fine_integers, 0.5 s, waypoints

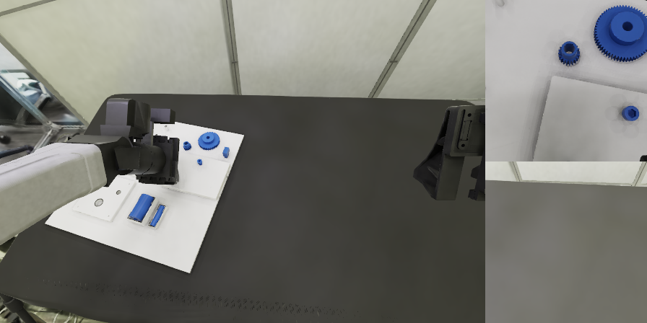R 338 -246 238, 76 1 -65, 2 -100 0, 73. L 440 225 46, 55 -3 -84, -6 -100 0, 33. Camera 161 7 526, 57 8 -82, 4 -100 -6
33755,-24647,23753,-28501,-234,-13102,7347,44035,22519,4555,29946,-851,8935,3296

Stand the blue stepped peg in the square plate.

33747,-24649,23717,-28510,-234,-13084,7352,45487,22352,3930,29836,-972,9224,3300
